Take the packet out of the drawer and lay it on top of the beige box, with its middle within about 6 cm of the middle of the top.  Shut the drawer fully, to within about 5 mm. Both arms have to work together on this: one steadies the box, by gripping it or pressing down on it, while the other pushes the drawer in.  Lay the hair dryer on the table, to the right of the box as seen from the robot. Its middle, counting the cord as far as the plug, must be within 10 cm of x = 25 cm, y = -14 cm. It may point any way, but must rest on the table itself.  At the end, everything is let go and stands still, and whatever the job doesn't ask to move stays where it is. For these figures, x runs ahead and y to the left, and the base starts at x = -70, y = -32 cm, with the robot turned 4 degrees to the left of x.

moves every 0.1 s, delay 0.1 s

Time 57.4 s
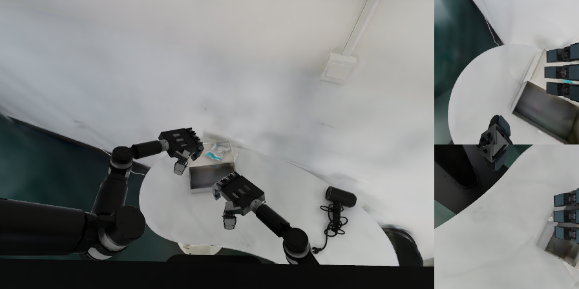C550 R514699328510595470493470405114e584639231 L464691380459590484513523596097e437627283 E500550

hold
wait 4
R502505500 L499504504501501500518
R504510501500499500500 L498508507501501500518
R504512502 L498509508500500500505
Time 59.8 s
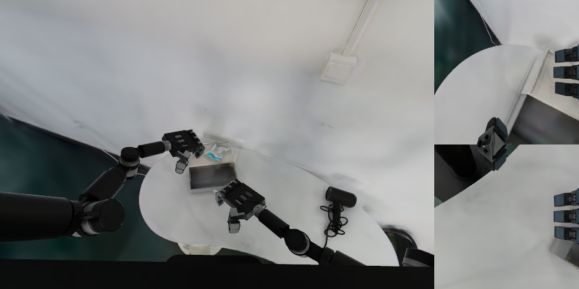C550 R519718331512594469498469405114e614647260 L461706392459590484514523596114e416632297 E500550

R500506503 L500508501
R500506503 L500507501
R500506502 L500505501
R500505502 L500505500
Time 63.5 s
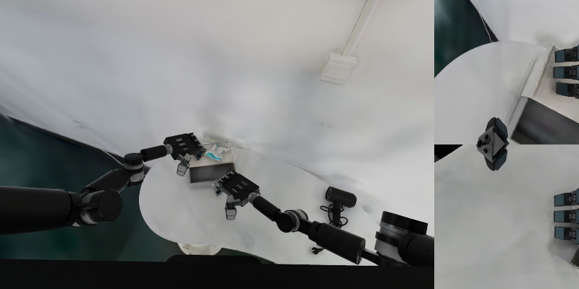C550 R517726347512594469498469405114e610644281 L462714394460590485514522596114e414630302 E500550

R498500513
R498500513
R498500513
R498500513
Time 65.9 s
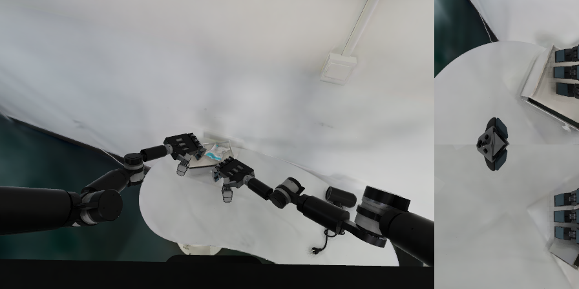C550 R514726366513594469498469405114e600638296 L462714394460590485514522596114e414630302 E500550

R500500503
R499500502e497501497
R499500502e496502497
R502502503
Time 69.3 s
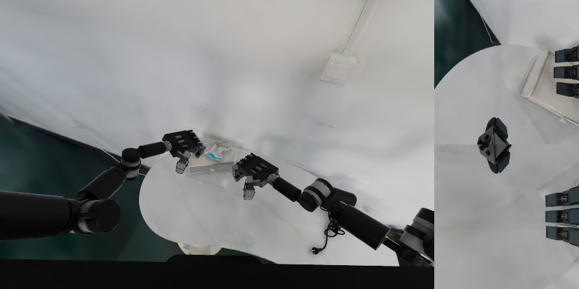C550 R536714363510596472495473404098e625641283 L461708394459590485514522596114e413632299 E500550

R513500499 L500497500
R513500499501501500500 L501497500
R513500499502502500500 L501497500
R514500499 L500497500
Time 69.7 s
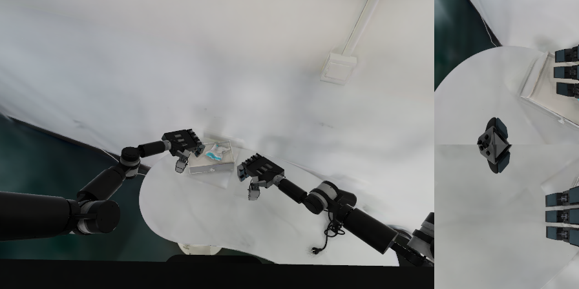C550 R542714363509596474492474404098e628641280 L461707394459590485513522597114e413633299 E500550

R512500499 L500497500
R513500500501502500500 L500497500
R514500500 L500497500
R512501498501501500500 L500497500
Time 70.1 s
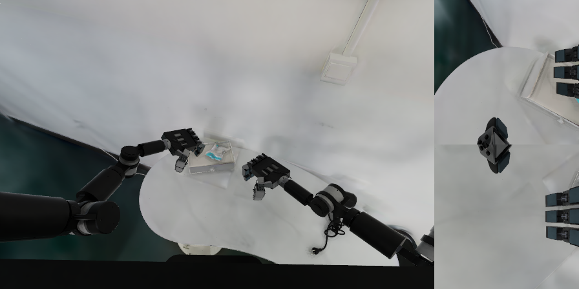C550 R547713363508597475490476403098e632641277 L461706394459590485513522597114e412633299 E500550

R513500499 L500497499
R514500499501502500500 L499497499
R513500500e505500491 L499497499
R512500499501501500500 L500497499
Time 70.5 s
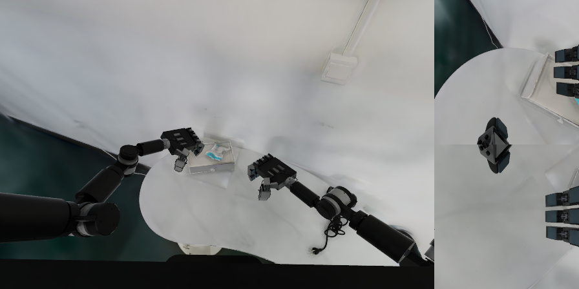C550 R553713362508597476488477403098e635641274 L460705394459590485513522597114e412633298 E500550

R514500499501502500500 L499497499e494503499
R513500499 L499498499e493503500
R513501499501501500500 L499498499
R514500499502501500500 L499498499
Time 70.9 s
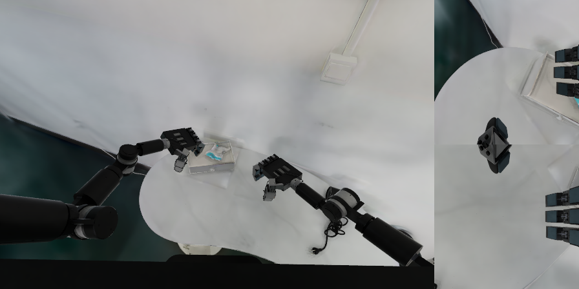C550 R558713362507597477486479403098e638640271 L460703393459590485514523596114e411634297 E500550

R512500499 L499498499
R512500499501502500500 L499498499
R514500499 L498498498
R512501499501501500500 L499498498
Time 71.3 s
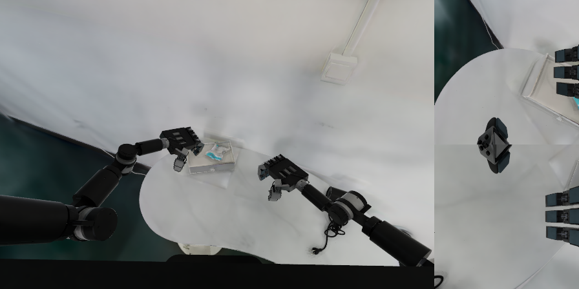C550 R564712362507598479484481403098e641639269 L460702393459590485514522597114e411635297 E500550

R513500500501502500500 L499498498
R514500499 L498498498
R513500499501501501500 L498498499
R513500499501502500500 L499499499
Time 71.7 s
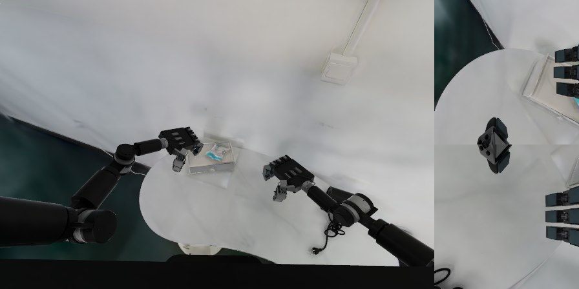C550 R569712362506598481482482403098e643638266 L459702392459590485514522597114e410635295 E500550

R513499499501502500500 L499499498
R512500499 L498498498
R513501499501501500500 L498498498
R514500500 L499499498
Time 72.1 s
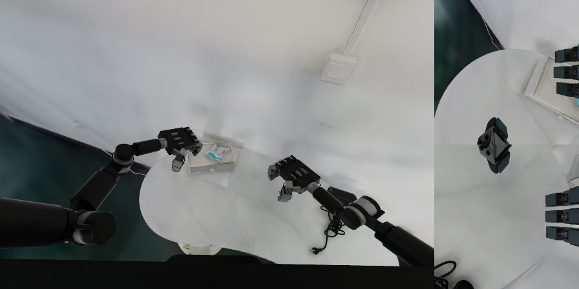C550 R574712361506598482480483403098e646637264 L458701391459590485514522596114e410636295 E500550

R512500499501502500500 L499499498
R513500499 L498499498
R514500499501502501500e509496498 L498498498
R512500500 L499498498
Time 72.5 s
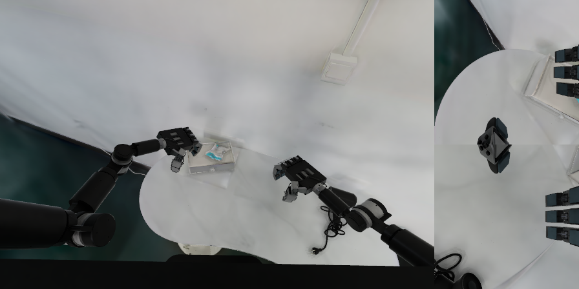C550 R580711361505599484478485404098e648636262 L457701390459590485514522596114e410636294 E500550

R512499500501501500500 L498499498
R514499499501501500500 L498499498
R513500499501502500500 L498499498
R513500500 L498498498
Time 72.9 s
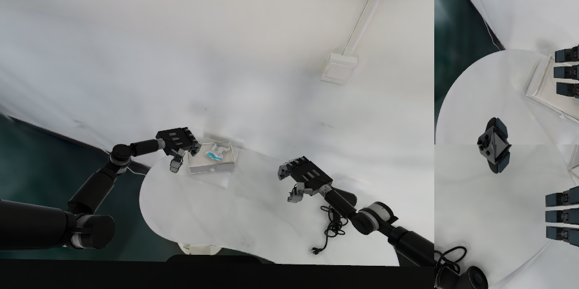C550 R585711360504599485476486404098e651634261 L457700390459590485514522596114e409637293 E500550

R513500499501501501500 L499499498
R513500499501502500500 L499499498
R512500499501502500500 L498498498e494503498
R513501499 L498498498e494503498
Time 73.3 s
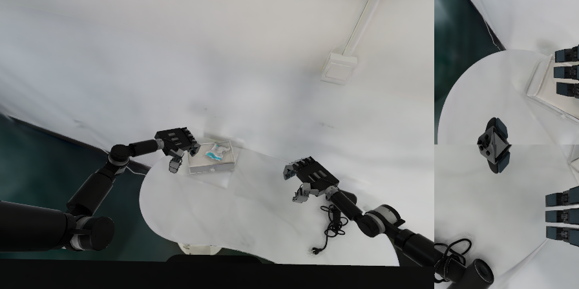C550 R591711360503599486474488404098e653632260 L456699389459590485514522596114e409637292 E500550

R512500499501501500500 L498499498
R513500499501502500500 L498499498
R514499499501502500500 L498499498
R513500500 L499499498
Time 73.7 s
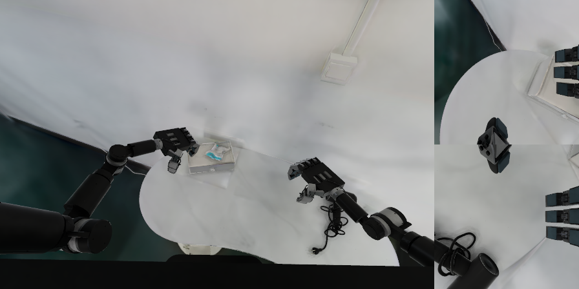C550 R596711360502599487472488405098e655631258 L455699388459590485514522597114e407638291 E500550

R512500500501501500500 L499498498
R514500499502502500500 L498498498
R513500499 L498499498
R512500499 L499499498
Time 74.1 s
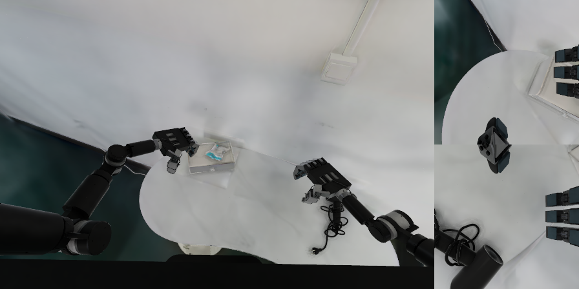C550 R602710359503599489470491405098e657629257 L454698387459590485514522597114e407639290 E500550

R513499499501501501500 L499498498
R513500499501502500500 L498499498
R513500500501502500500 L498499497
R513500500 L498498497
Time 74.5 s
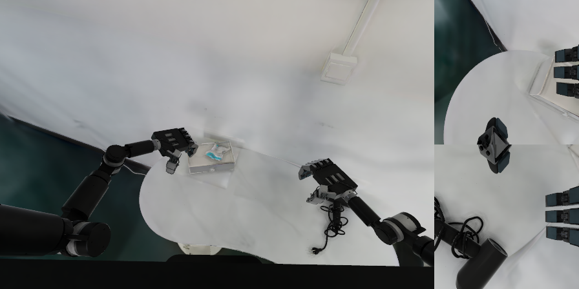C550 R607710359502600490468491406098e659628256 L453698386459590485514522596114e407639289 E500550

R512500499501501500500 L499499498
R513500499501502500500 L499499498
R514499499501502500500 L498498498
R512499500 L498499498
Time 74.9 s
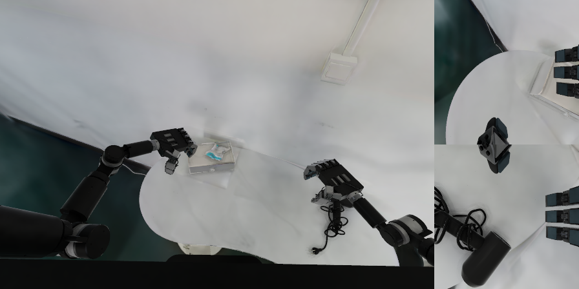C550 R612710359502600492466493406098e660627255 L452697386459590485514522596114e406639288 E500550

R512500500501501500500 L498499498
R514500500502502500500 L499498498
R512500499 L498499498
R512500499501501501500 L498499498
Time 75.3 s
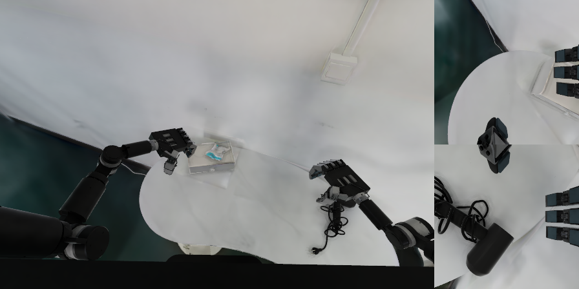C550 R618710359502600494464495407098e661626254 L452697385459590485514522597114e406640287 E500550

R514500499 L498498498
R513499500501502500500 L499498498
R513499500 L499499498
R513500498501501500500 L498499498
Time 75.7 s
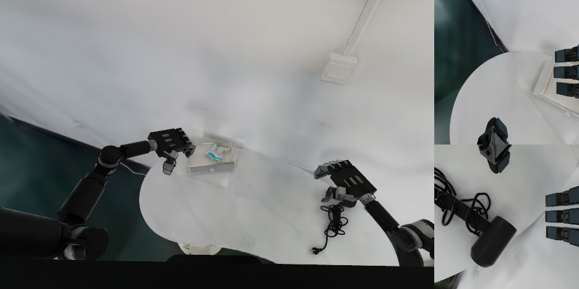C550 R623709359500600495462495407098e663625254 L451696384459590485514522597114e405640287 E500550

R512500499501501500500 L498499498
R511500499501502500500 L499499498
R511500499 L499498498
R510500499 L498499498
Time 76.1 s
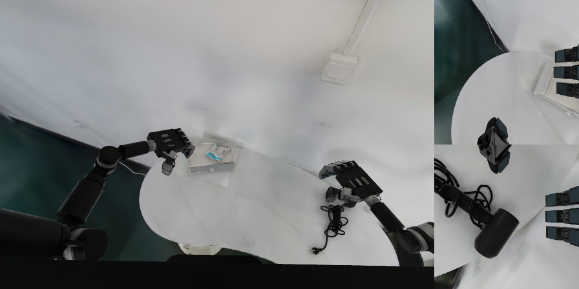C550 R628709358500600496460497408098e664624253 L450696383459590485514522597114e405640286 E500550

R509500500501501500500 L499499499
R508500500 L499499499
R507501499 L499499499
R506500500501501500500 L499499499
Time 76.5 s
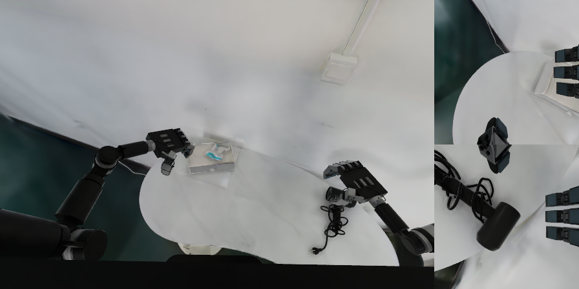C550 R632709358500600498459498409098e664623253 L449695383459590485514522597114e405641285 E500550

R506500500 L499499499
R505501499 L500499499
R505500500 L500500499
R504500500 L499500499
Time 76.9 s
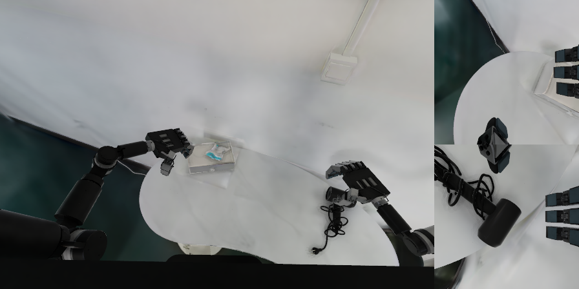C550 R634708358500600498458499409098e664623253 L449695383459590485514522597114e405641285 E500550

R504500500500501500500
R504501499 L500499499
R503501499
R503500500
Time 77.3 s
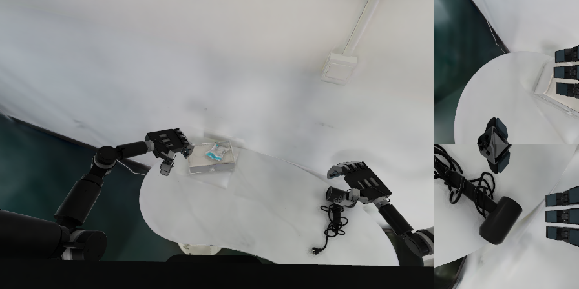C550 R636709358500600498458499409098e665623253 L449695382459590485514522597114e405641285 E500550

R503500500 L499500499
R503501500501501500500
R502501500
R502500500
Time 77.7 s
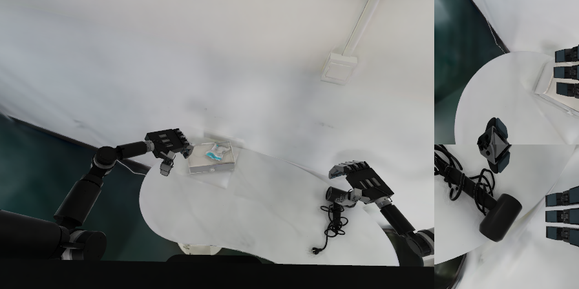C550 R637708358500600499457499410098e665622253 L449695382459590485514522596114e404641285 E500550

R503500500 L499500500
R503500499
R502500500 L499500499
R502501500
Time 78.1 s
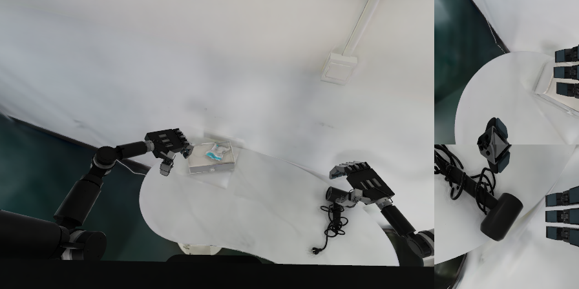C550 R638709358500600499457499410098e665623253 L449694382459590485514522596114e404641285 E500550

R503501500
R503500500
R502500500
hold
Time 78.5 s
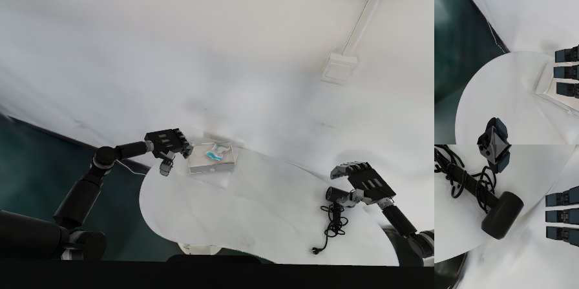C550 R639709357500600499457499410098e665622253 L448694382459590485514522596114e404641284 E500550

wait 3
R502504502500500500491
R504508505500500500491
R504510506
R504510506
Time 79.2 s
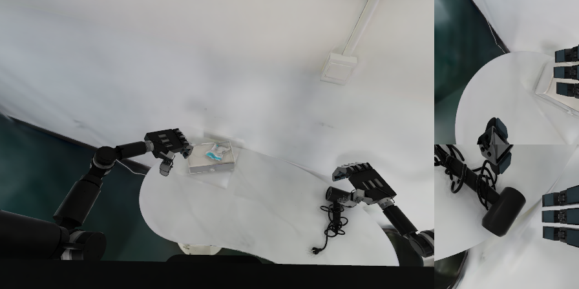C550 R641711358500600499457499410089e664623255 L448694382459590485514522596114e404641284 E500550

R503509507
R503509507
R503509506
R504509506
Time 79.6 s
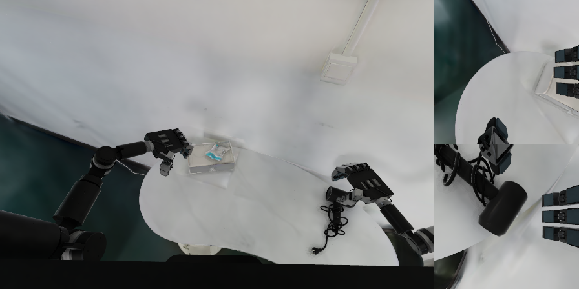C550 R643715361500600499457499410089e661627259 L448694382459590485514522596114e404641284 E500550

R503510505
R501511504
R500512502
R500512501
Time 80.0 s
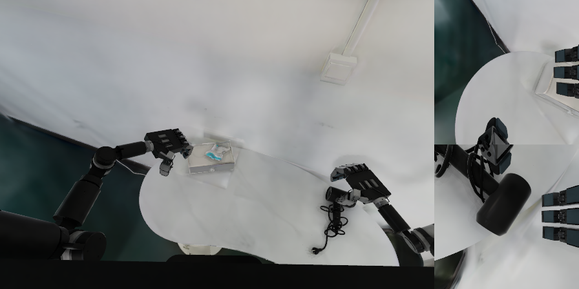C550 R644719363500600499457499410089e656630263 L448694382459590485514522596114e404641284 E500550

R499512501
R498511501
R498506501
R499506501
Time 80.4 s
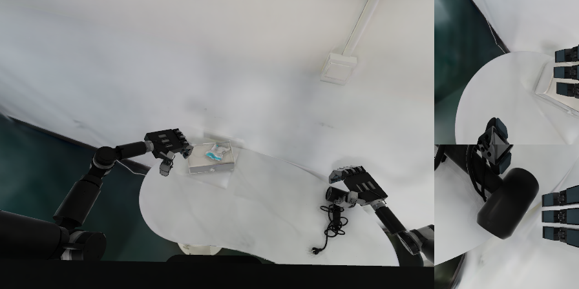C550 R644724363501600499457499410089e651633267 L448694382459590485514522596114e404641284 E500550

R500508500
R498507500
R500507501e482507516
R500508501e478508521
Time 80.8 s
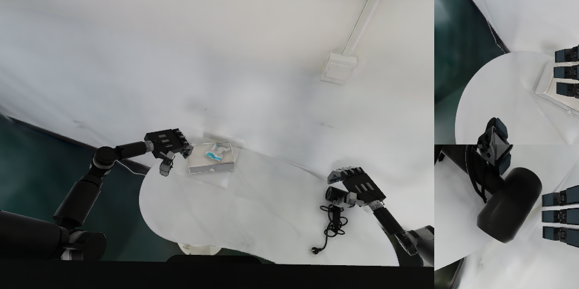C550 R644725364498600500457499410088e646635272 L448694382459590485514522596114e404641284 E500550

R499507501
R499507500
R501508500e489509506
R501508500e495511499
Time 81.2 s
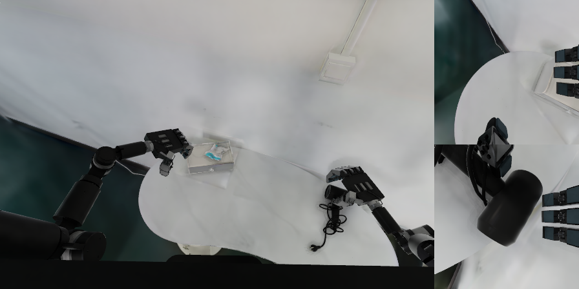C550 R643726365495600501457499410088e640637280 L448694382459590485514522596114e404641284 E500550

R502509501 L499502499
R500500500500500500500 B500500500
R500500500500500500500
R505498496499500497500
